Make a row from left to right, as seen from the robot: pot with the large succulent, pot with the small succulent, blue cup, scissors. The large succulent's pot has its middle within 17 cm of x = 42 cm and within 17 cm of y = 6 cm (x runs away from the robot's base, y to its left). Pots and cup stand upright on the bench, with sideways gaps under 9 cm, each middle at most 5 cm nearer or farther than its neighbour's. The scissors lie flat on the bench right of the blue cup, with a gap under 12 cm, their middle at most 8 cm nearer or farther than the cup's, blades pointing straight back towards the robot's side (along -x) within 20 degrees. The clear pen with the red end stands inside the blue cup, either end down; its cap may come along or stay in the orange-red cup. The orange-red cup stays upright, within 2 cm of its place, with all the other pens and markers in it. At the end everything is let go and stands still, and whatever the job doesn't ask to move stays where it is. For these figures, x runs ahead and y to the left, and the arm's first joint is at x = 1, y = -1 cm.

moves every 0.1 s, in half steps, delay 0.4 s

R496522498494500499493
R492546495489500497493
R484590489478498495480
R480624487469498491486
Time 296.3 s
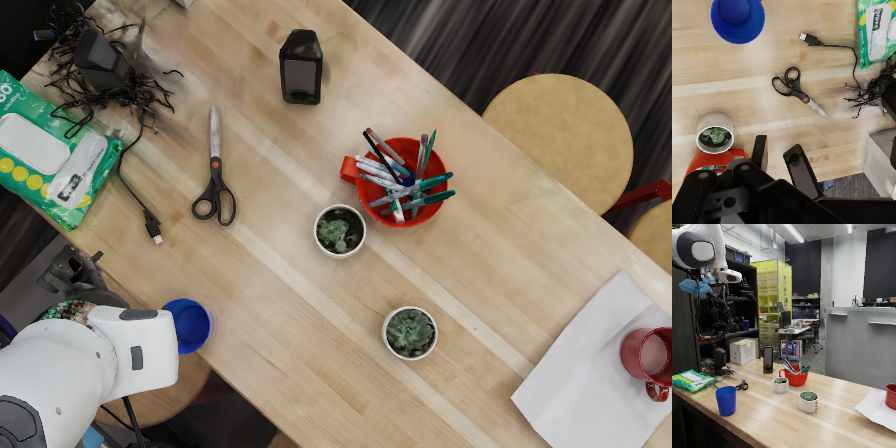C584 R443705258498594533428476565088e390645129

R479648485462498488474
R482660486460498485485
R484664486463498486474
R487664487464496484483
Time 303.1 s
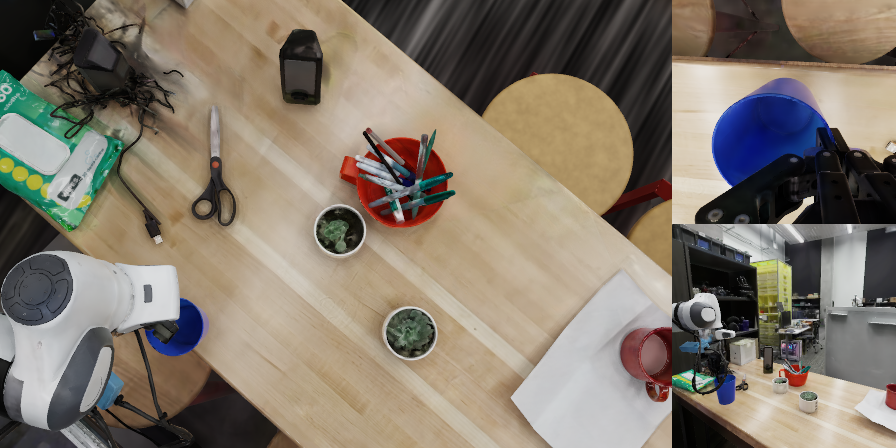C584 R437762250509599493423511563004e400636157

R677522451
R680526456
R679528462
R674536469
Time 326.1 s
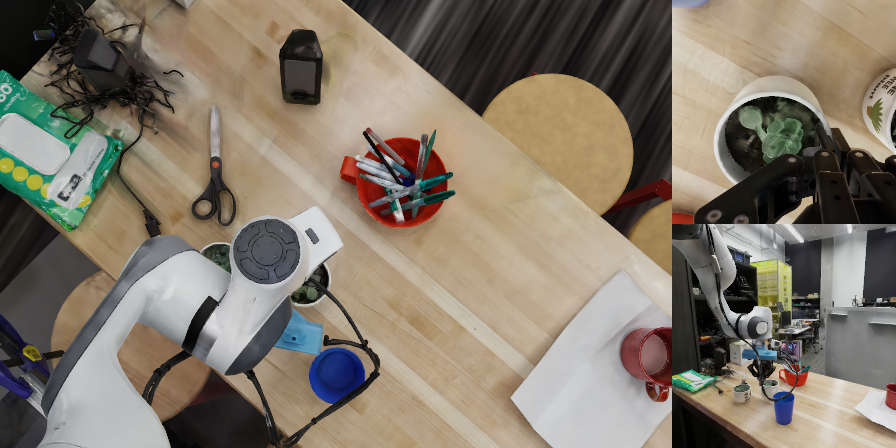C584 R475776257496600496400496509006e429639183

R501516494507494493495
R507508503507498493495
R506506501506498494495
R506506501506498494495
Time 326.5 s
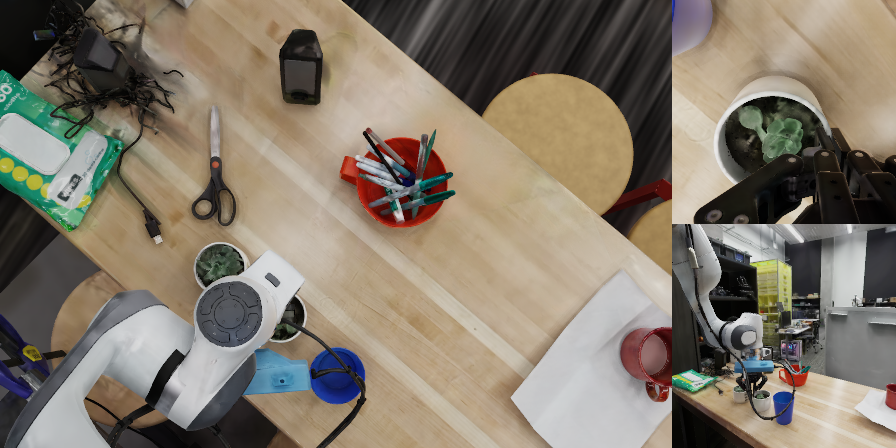C584 R469782246497600497400497492006e423637177

R506506501506498494515
R506504501504498495515
R504504500504498495514
hold
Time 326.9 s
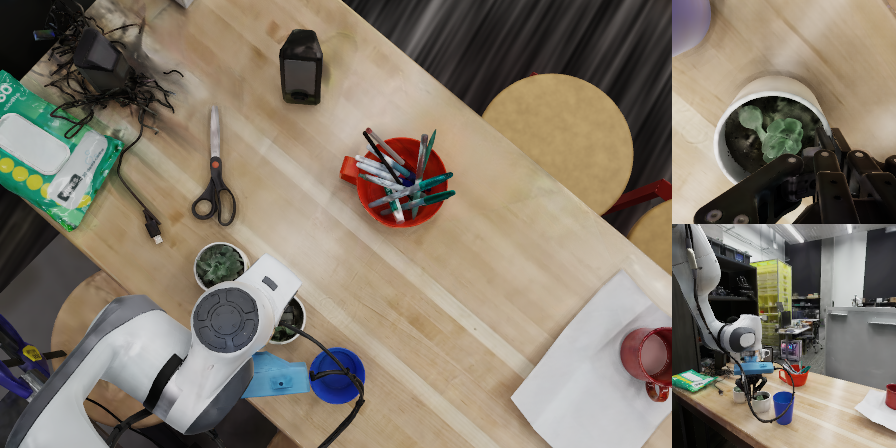C584 R469782246498600498400498491006e423637177

hold
hold
hold
hold
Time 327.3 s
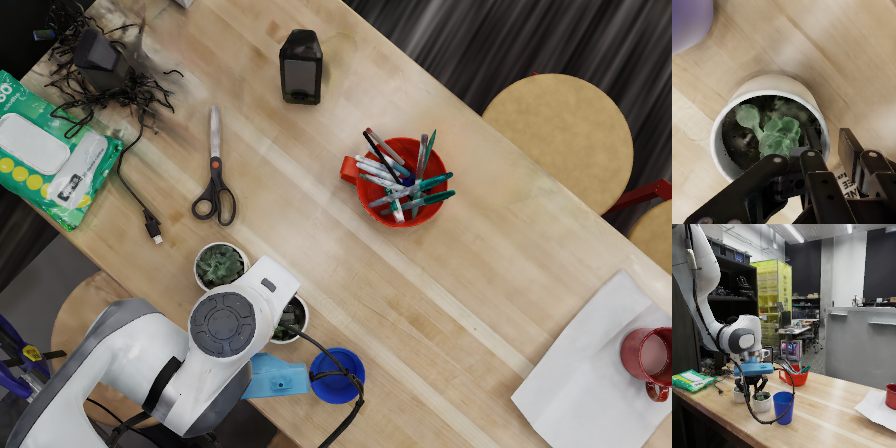C584 R469782247500600500400500490021e423637177

hold
hold
hold
hold
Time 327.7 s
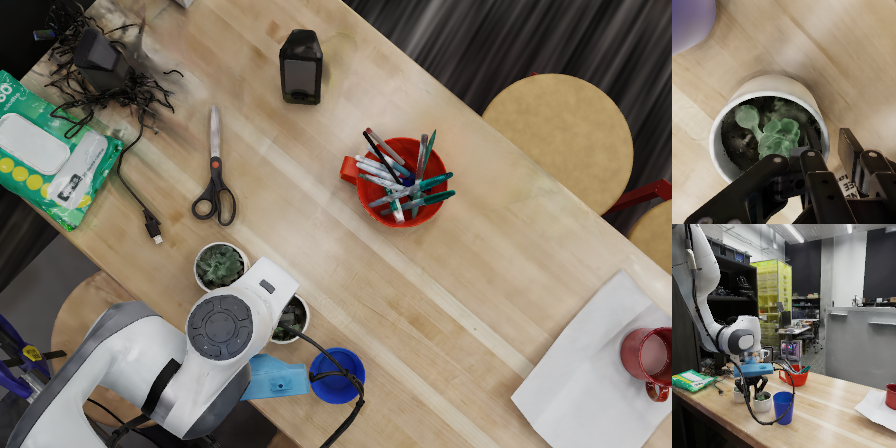C584 R470783247500600500401500490021e423637177

R498474501
R498450501
R501430509500508493500
R504418514499514487500
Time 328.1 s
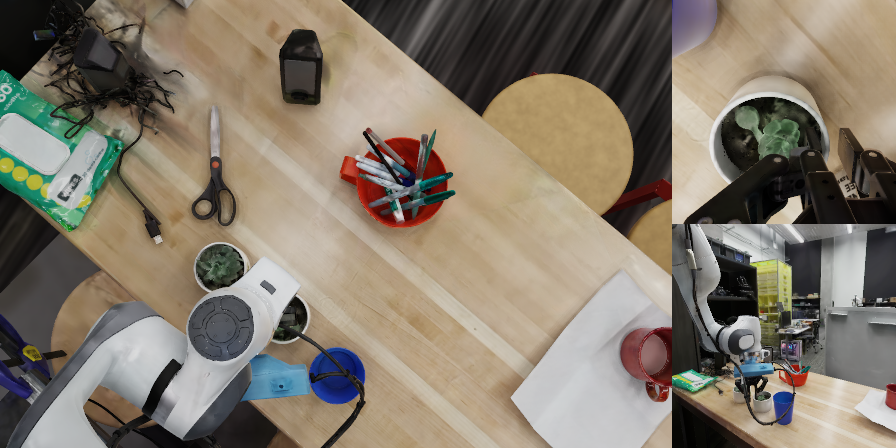C584 R470783247500600500401501490021e422636176

R518418552498524478500
R532422586496528472500
R547436621494532468500
R563450642493534469500
R573464655491536470504
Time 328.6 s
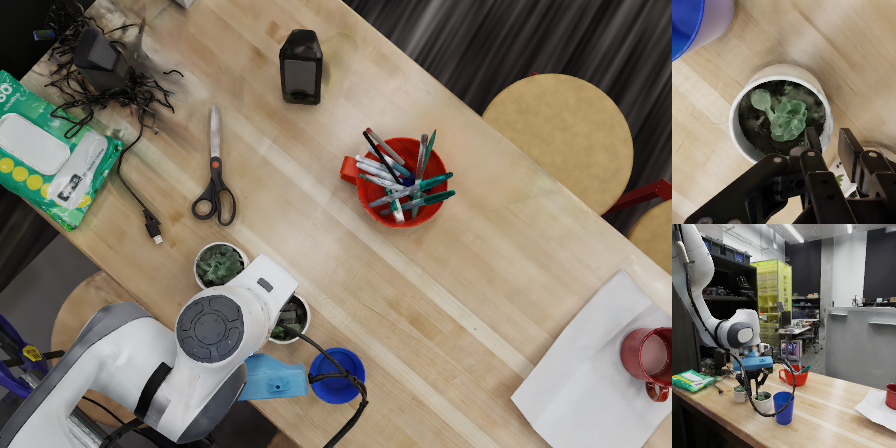C584 R472773250508600502400508494021e419636174

R579476665491540470500
R583484672488540470505
R582486677488542470500
R579486680487542468500
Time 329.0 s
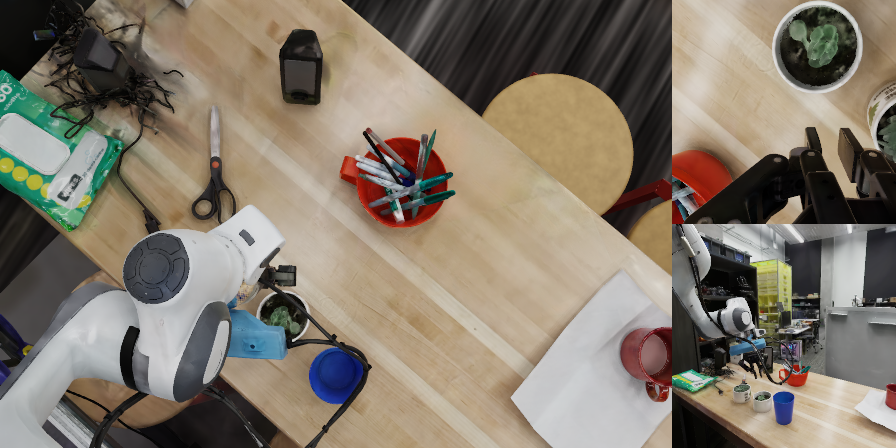C584 R479762267528596500404528507021e420637178

R579486680487542468500
R583492675485540469500
R585498664485538472500
R568510620487530480500
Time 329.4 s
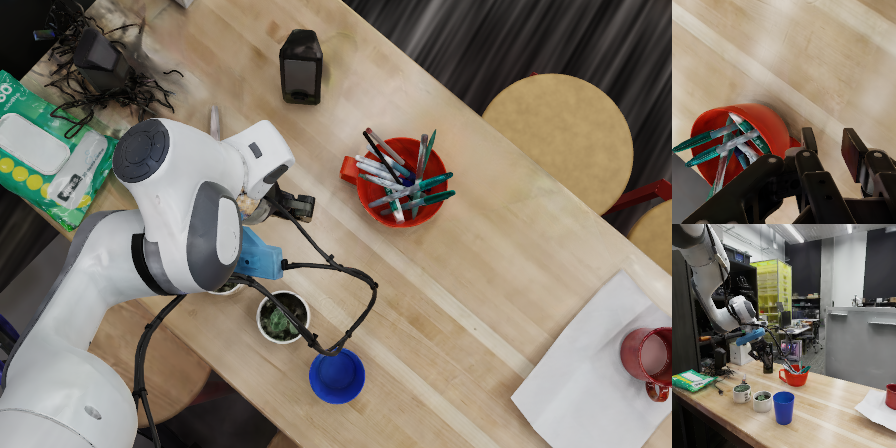C584 R490756290544589490413545521026e432645194

R564526587488528484500
R564534561489528486500
R561546530491522489500
R555556508494516494500
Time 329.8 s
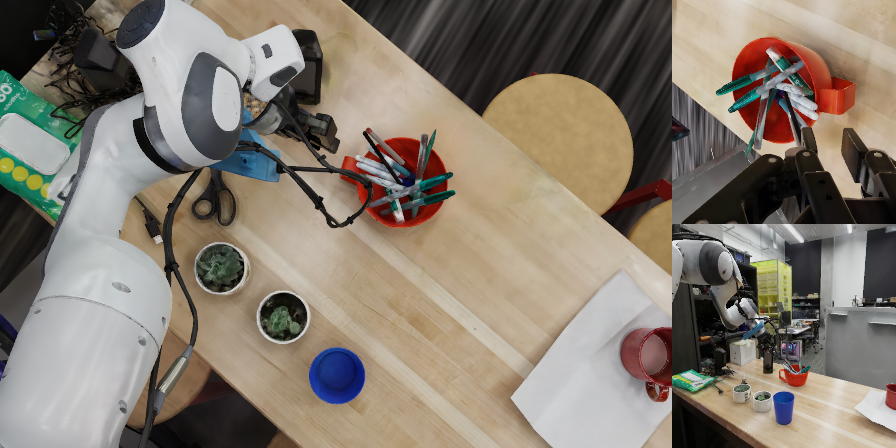C584 R500752312556580478425560529026e439660214

R536548497494512499500
R521530492496510500500
R510514496498510501500
R502506496498508501500
